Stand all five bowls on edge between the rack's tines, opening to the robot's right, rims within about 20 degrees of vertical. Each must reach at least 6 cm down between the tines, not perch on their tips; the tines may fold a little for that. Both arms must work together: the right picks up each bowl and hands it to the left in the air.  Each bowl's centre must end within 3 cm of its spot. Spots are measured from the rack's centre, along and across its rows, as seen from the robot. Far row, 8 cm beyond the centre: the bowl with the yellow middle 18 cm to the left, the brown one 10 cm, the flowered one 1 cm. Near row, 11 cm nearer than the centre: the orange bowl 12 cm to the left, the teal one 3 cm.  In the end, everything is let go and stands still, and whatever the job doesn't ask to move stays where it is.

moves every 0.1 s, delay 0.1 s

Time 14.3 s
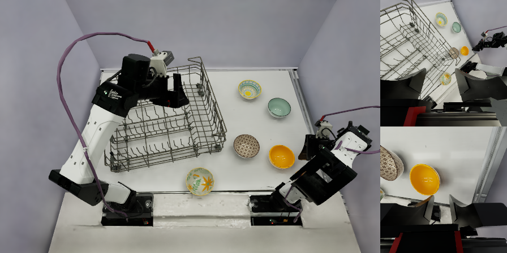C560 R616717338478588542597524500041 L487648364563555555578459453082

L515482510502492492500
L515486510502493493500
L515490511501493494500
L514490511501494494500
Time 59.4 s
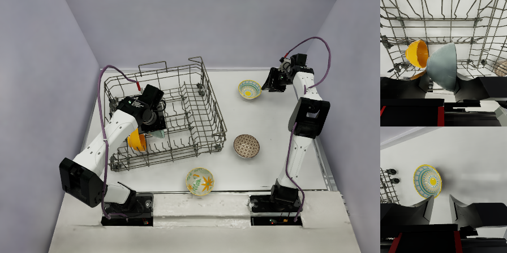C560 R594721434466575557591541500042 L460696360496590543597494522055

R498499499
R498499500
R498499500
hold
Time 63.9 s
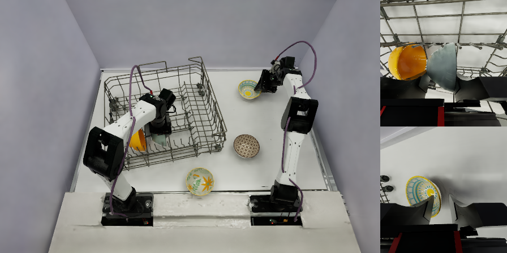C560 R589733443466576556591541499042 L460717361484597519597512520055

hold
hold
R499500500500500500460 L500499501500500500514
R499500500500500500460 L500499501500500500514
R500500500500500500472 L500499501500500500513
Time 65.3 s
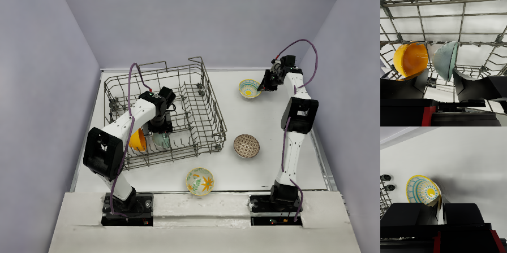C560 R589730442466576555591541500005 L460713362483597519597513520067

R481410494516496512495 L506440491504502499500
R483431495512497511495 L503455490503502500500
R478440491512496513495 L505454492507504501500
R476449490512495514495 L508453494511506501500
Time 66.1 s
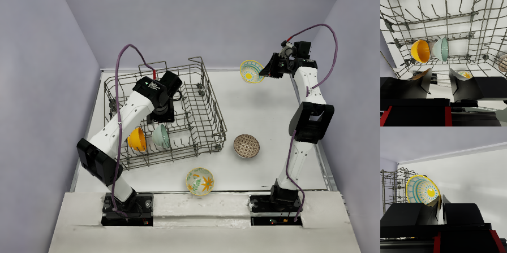C560 R579691435452554569583554515005 L468684362488592538599508512048

R461443486517494513495 L515451508522509501500
R462459486514495512495 L516450510522510501500
R463472486511495511495 L516450511523510501500
R464477486510496510495 L517449512524511501500
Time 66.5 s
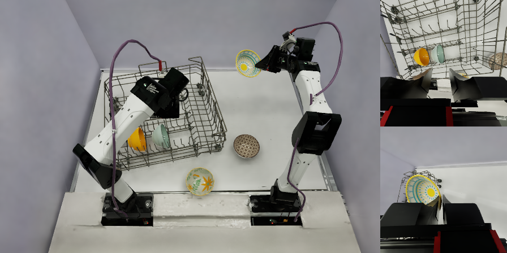C560 R568673428445538574577558528005 L474671363492583556600507504047

R464478485510497509495 L518449513525511500500
R464476484510498509495 L520447515526511499500
R463476483511498508495 L520445516527511498500
R465478485510500508495 L521442516528510498500
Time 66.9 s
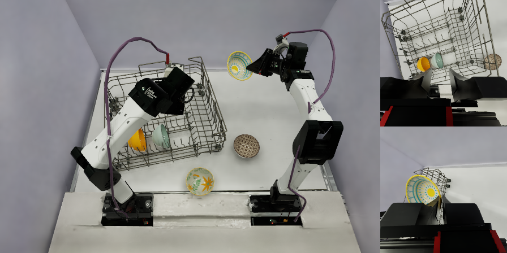C560 R557668421439529573571562534005 L479660365498571570599509494047

R466482486510501507495 L522441516528511498500
R467485487509502507495 L523440516528511497500
R468488488508502506495 L523440516528510497500
R468488488508503506495 L522439515528510496500
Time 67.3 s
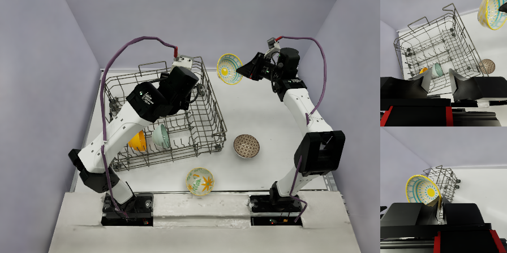C560 R544664412435521573566562541005 L485649368506556583598512485047

R468489488508503506495 L522439513527510496500
R468490488508504506495 L522440512527510495500
R467491488508504506495 L516453509521507496500
R468491489508504506495 L511466507515505496500
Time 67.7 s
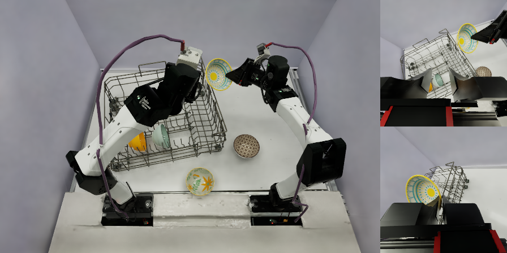C560 R532662404433516572564562546005 L491636371515538591596515478047

R480492497506505506495 L506478505509502497500
R483492499506505506495 L505486504506502498500
R485493501506505506495 L504489503505501498500
R484495499506505505495 L504489502505501497500
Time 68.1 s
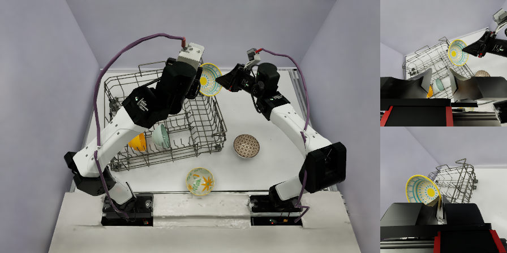C560 R523661398431511572561562549005 L492632372518531593596516476047

R487495501505504505495 L504491502504501497500
R488493502505504505495 L503493501503501497500
R492492504505505505495 L502495499
R492493504504505504495 L501497499
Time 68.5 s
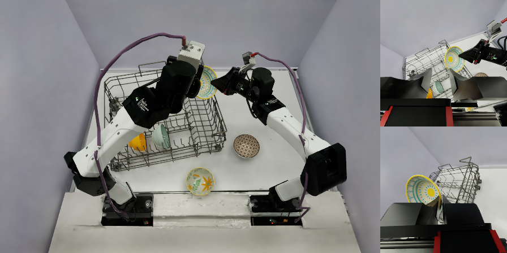C560 R518661395431509572561562550005 L493630373519528594596515477047

R491495502504504504495
R493495504504504504495
R494496504504504505495 L501502500
R494495505503504505495 L501503500
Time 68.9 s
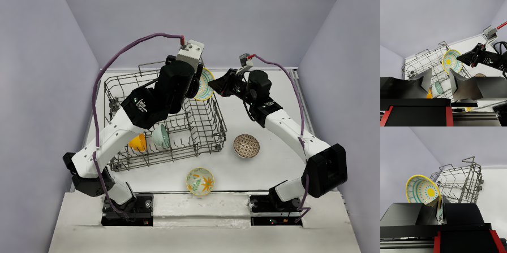C560 R515661393431508572561561551005 L493629372519526594596514476047

R494495504503504505495 L501502500
R496493506503503504495 L501502500
R498494507504504504495 L501502499
R500494508503504504495 L500502500
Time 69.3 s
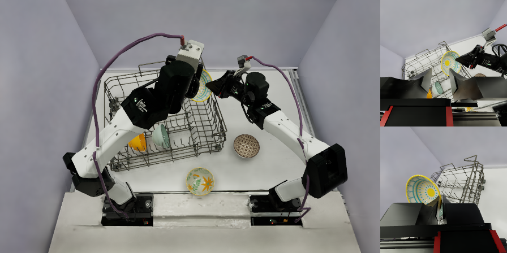C560 R513661392431507572560561551005 L493629372519526594596514476047

R501494508503504504495 L500502500
R500494508503503504495 L500502500
R500495508503503504495 L500502500
R500495507503502504495 L500502500
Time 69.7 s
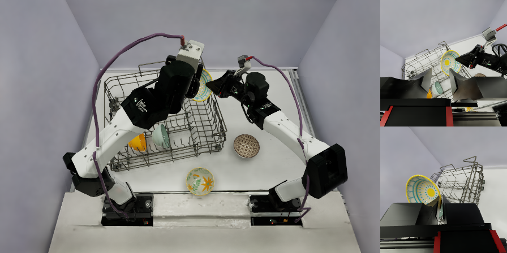C560 R514660392432506573560561551005 L493629372519526594596514476047

R500498506502502503495 L500502500
R499500505
R499503504
R499505503
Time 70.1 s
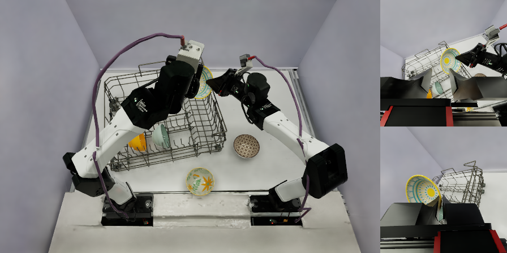C560 R514658393434501575559562552005 L493629372519527594596514476047

R499507502
R499506501
R499504500
R500502500
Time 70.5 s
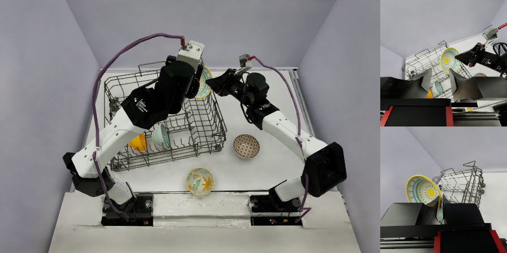C560 R514659394434502575559562551005 L493629372520527594596514476047

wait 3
L500507507
L499514514
L500519521
L498515525501500497500
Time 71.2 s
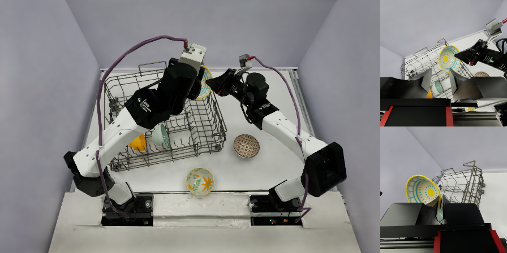C560 R514659394434502575559562551005 L494635374519530593595516475047

L500508526504501495500
L502505525505501494500
L503498517505502495500
L504495516506502495500
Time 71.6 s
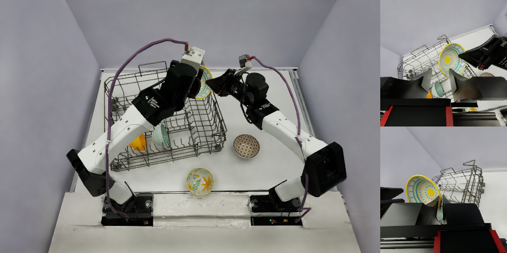C560 R514660394434503575560562551005 L493644381518533593596516476047

L504494516506501495500
L503499518505501496500
L501497514504500497500
L502497513504500497500
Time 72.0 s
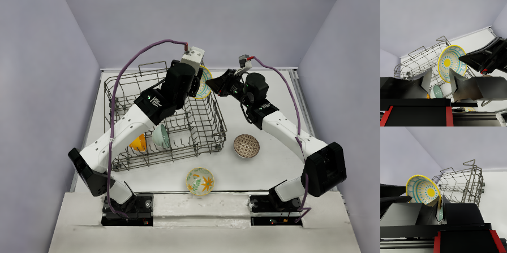C560 R514660394434503575560562550005 L494646385519532593596514475047

L503498512504500498500
L503501513503500499500
L502502513503500499500
L502502514503500499500
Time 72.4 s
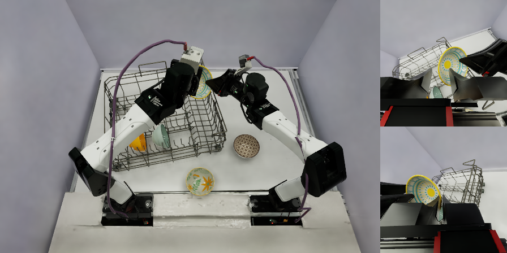C560 R514660394434503575560562550005 L494647387520530593596513475047

L503504514
L503503513
L503501511
L503499509
